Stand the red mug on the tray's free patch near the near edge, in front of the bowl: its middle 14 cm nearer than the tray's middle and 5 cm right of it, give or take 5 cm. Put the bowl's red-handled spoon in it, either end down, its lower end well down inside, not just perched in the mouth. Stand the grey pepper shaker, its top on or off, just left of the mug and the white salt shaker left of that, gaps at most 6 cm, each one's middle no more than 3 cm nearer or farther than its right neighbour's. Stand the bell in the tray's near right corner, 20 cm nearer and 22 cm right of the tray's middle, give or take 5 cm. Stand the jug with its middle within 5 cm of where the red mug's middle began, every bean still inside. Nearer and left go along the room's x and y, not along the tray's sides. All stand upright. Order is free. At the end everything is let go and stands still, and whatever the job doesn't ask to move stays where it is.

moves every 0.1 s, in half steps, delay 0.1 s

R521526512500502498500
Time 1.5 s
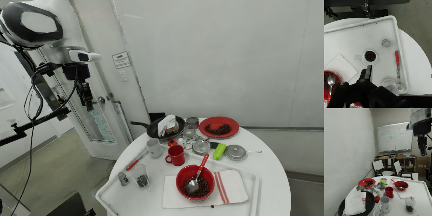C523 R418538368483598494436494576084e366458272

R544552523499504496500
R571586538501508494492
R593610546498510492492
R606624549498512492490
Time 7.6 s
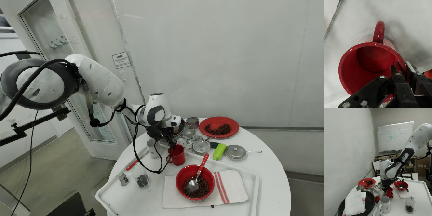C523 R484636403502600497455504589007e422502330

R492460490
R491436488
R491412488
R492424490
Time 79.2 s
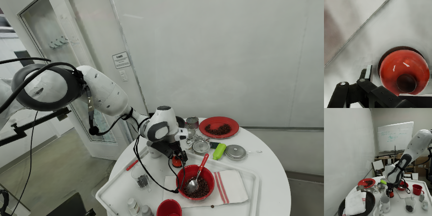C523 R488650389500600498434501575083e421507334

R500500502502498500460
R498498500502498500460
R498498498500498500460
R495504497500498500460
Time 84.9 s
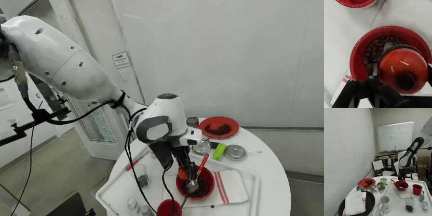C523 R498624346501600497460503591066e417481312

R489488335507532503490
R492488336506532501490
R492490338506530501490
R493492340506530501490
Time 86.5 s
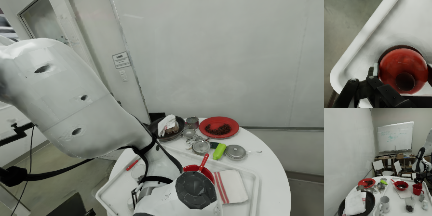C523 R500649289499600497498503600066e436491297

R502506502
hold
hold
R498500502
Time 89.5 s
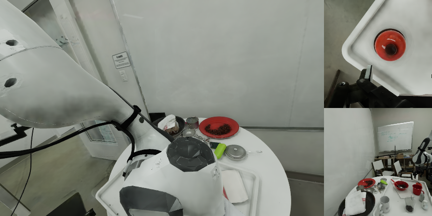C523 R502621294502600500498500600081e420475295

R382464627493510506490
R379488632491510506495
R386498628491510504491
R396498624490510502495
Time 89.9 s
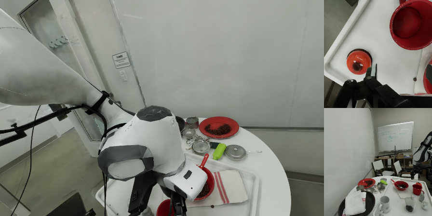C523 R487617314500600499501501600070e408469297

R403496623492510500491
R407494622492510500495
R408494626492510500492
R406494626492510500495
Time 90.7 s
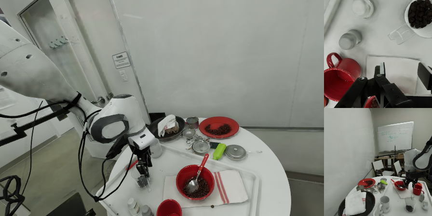C523 R455616358498600494509506599047e395467307

R422498635488512501493
R425506637486512501500
R454512593487508499500
R483516553489506498500
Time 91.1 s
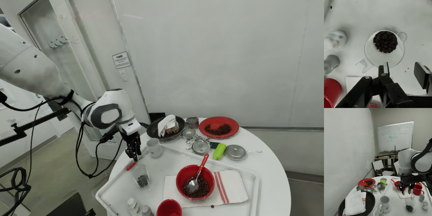C523 R440614378497600493513507599040e391469312

R507516515489504498500
R518512498490504500500
R517508494492502500500
R515506495492502500500
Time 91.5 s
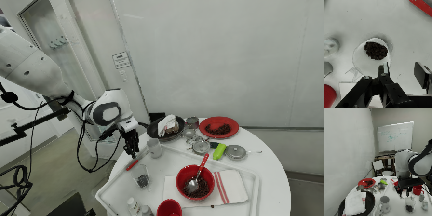C523 R439615381497600491514509599040e391470316

R514506497494502499500
R510506498
R506504501
R502502500
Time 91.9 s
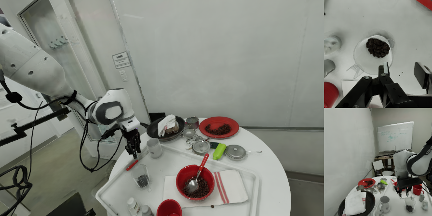C523 R441616380498599489515512598040e391471317

hold
hold
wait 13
R498500498
R497502497
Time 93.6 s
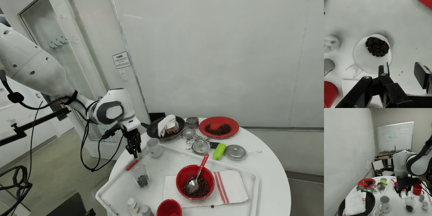C523 R442616381498599489515512598040e392471317

R497502497
hold
hold
R504520499
R510542500
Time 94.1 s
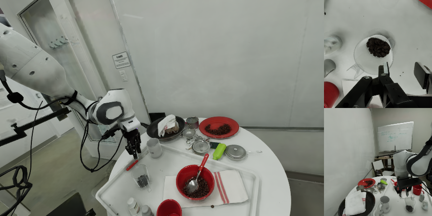C523 R441616380498599488515512598040e392472318

R512562498
R514578499
R510586500
R507586503
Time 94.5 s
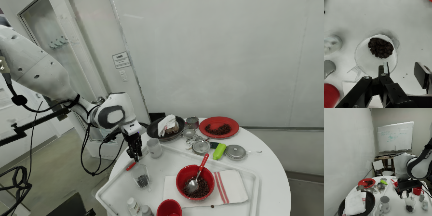C523 R442622378498599487516513598040e393474320

R502576502
R498566500
R498550502
R499538504
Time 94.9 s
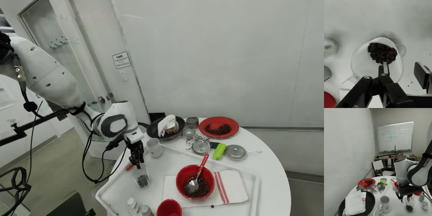C523 R441631376498599487516514598040e395478325

R501528506
R504520507
R504518509
R504516509
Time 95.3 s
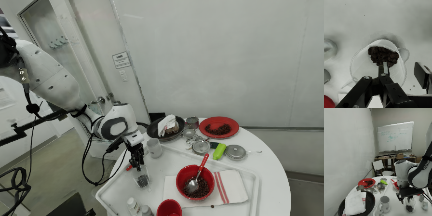C523 R441632376498599487515514598040e395479326

R504516509504498501460
R504516509504498501460
R504516507504500501464
R503512505502500500472
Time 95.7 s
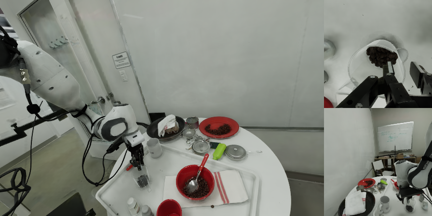C523 R441633376498599488515512598023e396479326

R503506505500500500481
R503502505500500500490
R501498506
R501498506
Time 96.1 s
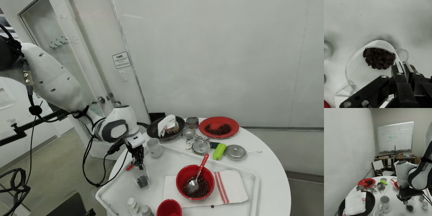C523 R441634376498599489515511598004e396480327

R503498503
hold
hold
hold
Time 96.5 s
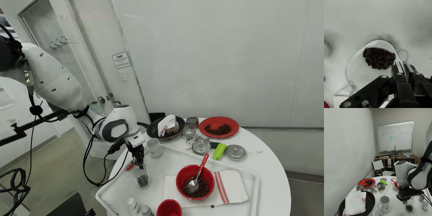C523 R442634377498599489515511598004e396480327

hold
R499480496
R500462498
R497436497
R497412495
R498422492
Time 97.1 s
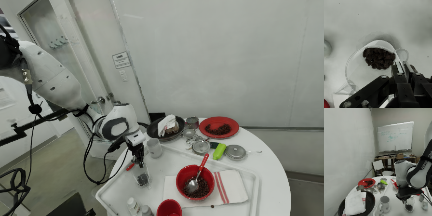C523 R442630378497599489515511598004e396478325

R496442489
R493466485
R492484481
R492492479
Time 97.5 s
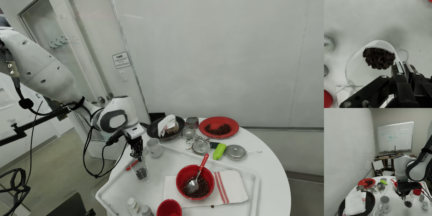C523 R443624379496599491515510598004e395475321

R492492479
R492490483
R494488489
R495490495
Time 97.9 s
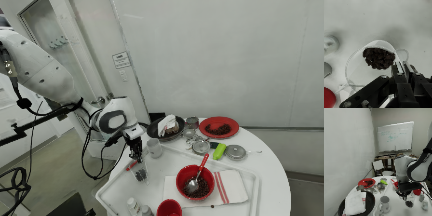C523 R442624377497599489515512598004e394474321

R498492498
hold
hold
R502504502
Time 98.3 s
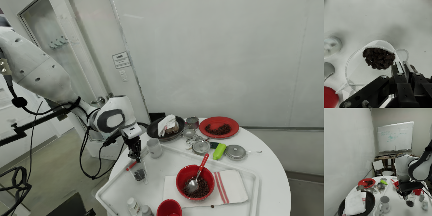C523 R441623377498599489515511598004e393473320

R502504502
R502504502
R502504502
R502504502
R502504502
R502504502
R502504502
R502504502
R502504502
R502502502
R503502503
R503500503
R503500503
R510470508
R517440511
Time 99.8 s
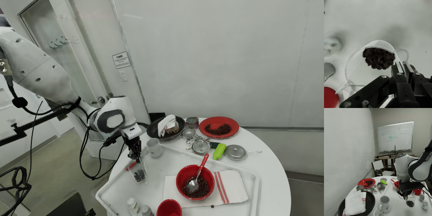C523 R442623377498599489515512598004e393473319

R549416530500494500497
R577398547500490500497
R608408565500486500497
R628428575500484502497
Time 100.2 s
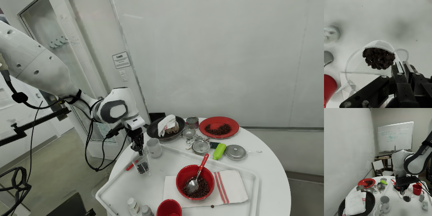C523 R451611383499599489513511599004e395473318

R640448583498482502497
R645468588498480502497
R643496594498480502497
R637516598498480502497
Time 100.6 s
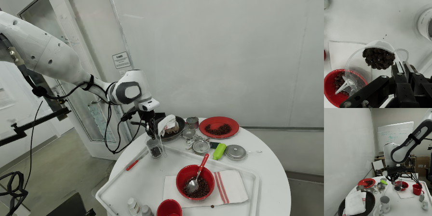C523 R472601392501599489506511599004e401479323

R601562583499484504497
R567602567499486506497
R533630548499490506497
R511640534501494506497
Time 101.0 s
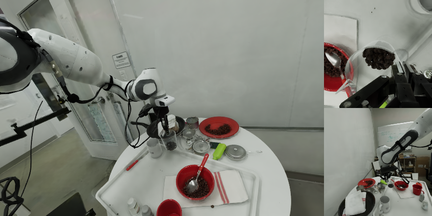C523 R485609399502599487501513599004e408490330

R502626530505496505497
R500608529507496505497
R501576526507496505497
R503554524507496503497
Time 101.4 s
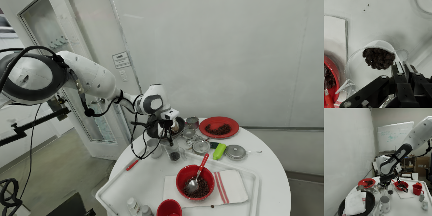C523 R485629400501599485499515599004e413502337

R503534524509498502497
R501522522509498502497
R498514521509498504497
R496508519509498504497
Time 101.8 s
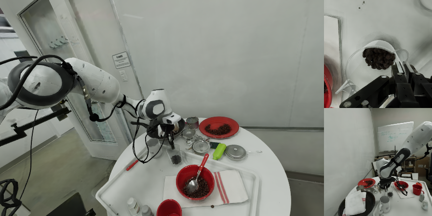C523 R486633401501599485499515599004e414505338

R496504519507498505497
R496504519507498503497
R496504519507496503497
R495504517507496505497
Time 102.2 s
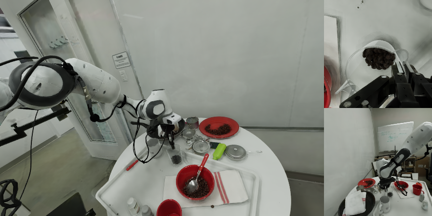C523 R486633402501599486499514599004e414506338

R497504513507498503531
R500504508504498501531
R501502504502500502528
R498502502500500500519
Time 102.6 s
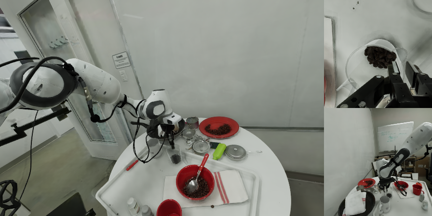C523 R486634403500599488498512599023e415506338

R498502500500500500511
hold
hold
hold
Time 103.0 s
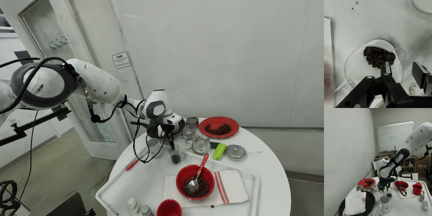C523 R486634404500599488498511599034e415505338

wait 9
R500470502
R499440506
R510396500500494502500
R518360490499490504500
R548372449498474511500
R577400412497460517500
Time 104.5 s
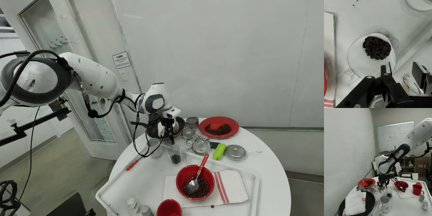C523 R488620405500600491493509599034e416501334

R601446380498450521506
R613480368499444523506
R613498370499440525500
R610502381499440525500
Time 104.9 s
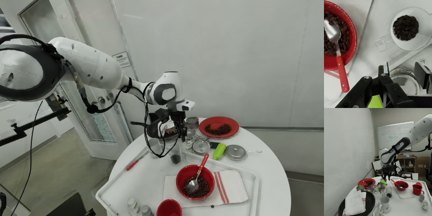C523 R505614386492599490467507594040e423499326

R611504388499438523500
R614506394501438522500
R582506432499456516500
R550504467498474511500
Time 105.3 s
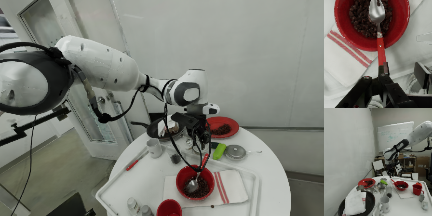C523 R519614370486598489444501583040e432504320

R522502495497486505500
R504498509497492503500
R500494508496494501500
R500492500494496501500
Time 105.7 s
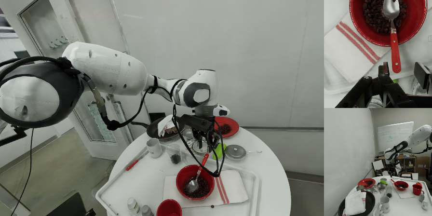C523 R523615368484598489437499578040e436509318

R503494495
R503498495
hold
hold
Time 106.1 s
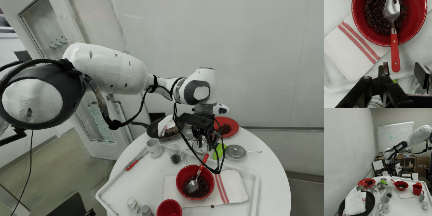C523 R523614368483598486436500577040e436510319

hold
hold
hold
hold
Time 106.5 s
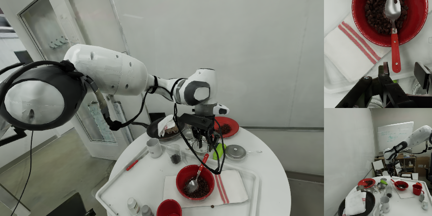C523 R523615368483598486436500577040e437511319

hold
R500520498
R500542498
R497562495
R497576495
R497574495
R492568493
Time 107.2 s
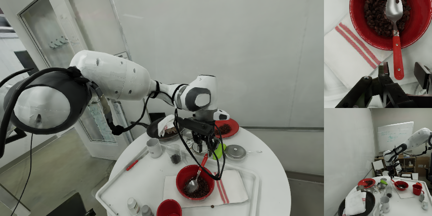C523 R522622367482597485436500577040e437513320

R491550494
R489538494
R491524496
R491516498
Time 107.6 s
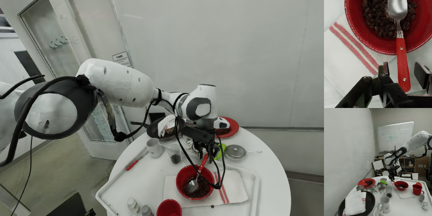C523 R521630366482597485436501577040e438516320

R492510500
R494508499
R494506499
R494504501
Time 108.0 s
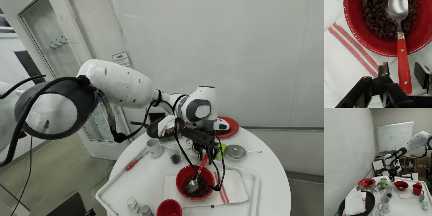C523 R521631366482597485436501577040e438516320

R494504501
R494504501
R492502500504500499460
R492498500502500500460
R492494500502500500464
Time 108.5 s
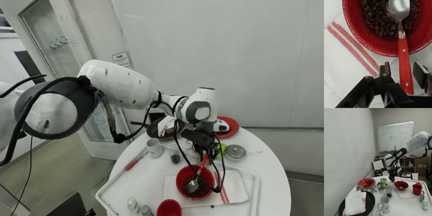C523 R521633366484598485436501577028e438516320

R494490501502500500472
R496492501502500500481
R498496500500500502484
R500500500500500502484
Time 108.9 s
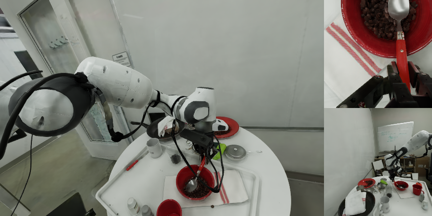C523 R520631366484598486436500577016e438514320

R502502500500500502484
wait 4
R500480502502498500490
R503456503503498497490
R503426503505498493490
R501400504507500492490
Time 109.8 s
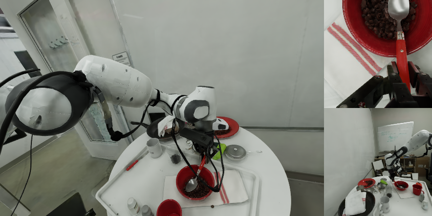C523 R521628366485598487436500577016e437511319

R498388500508498490490
R493384497508498490490
R489418494507498492490
R487454495
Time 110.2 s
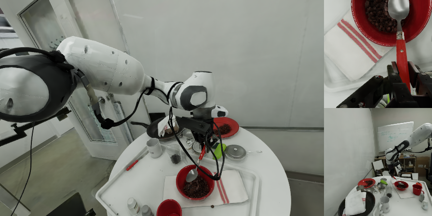C523 R523612367489599491436500577016e434503317

R487484495
R491502496
R495506497
hold
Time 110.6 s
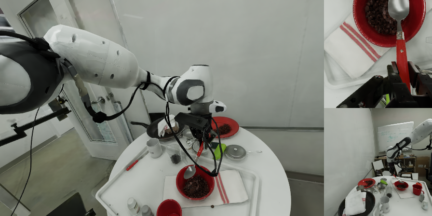C523 R521611366489599491436500577016e432499316

hold
R498494500
R498492500
R500494500
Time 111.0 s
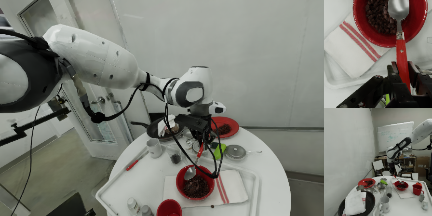C523 R521611366490599492436500577016e432498315

R500498500
hold
R504504499
R504504499
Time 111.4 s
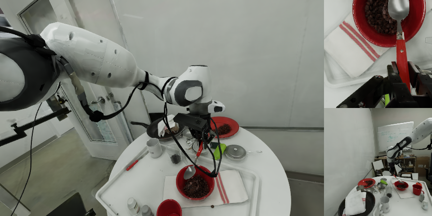C523 R521610366490599492436500577016e431497315

R504504499
R504504499
R504504501
R502504502
R502504502
R502504502
R502504502
R502502502
R502502502
